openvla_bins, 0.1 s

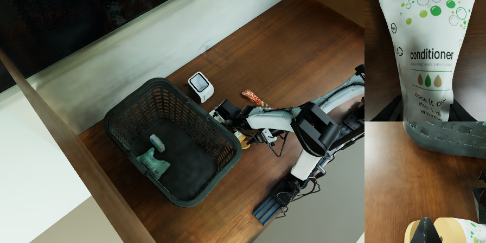R 282 89 1008, -81 49 31, -50 -86 6, 0. L 206 24 1092, -5 11 99, 79 -61 11, 39. Camera 1011, -1 -45 -89

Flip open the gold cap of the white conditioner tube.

129 129 131 128 129 127 0 128 128 128 128 128 128 71
